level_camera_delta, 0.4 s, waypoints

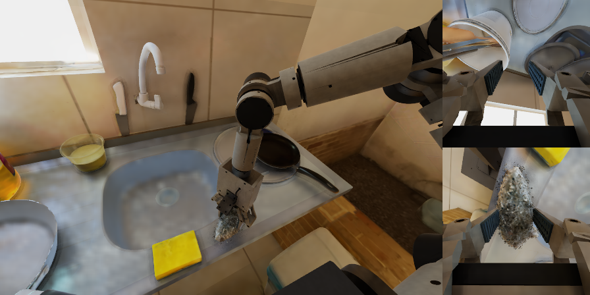R 61 436 244, 0 100 0, -79 0 62, 50. L -833 195 -80, -31 86 40, -68 9 -73, 41. Base. Head -24 39. Camera 484, 5 63 77, 100 -8 0

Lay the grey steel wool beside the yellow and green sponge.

R505524495500500500458 L500500500500500500501
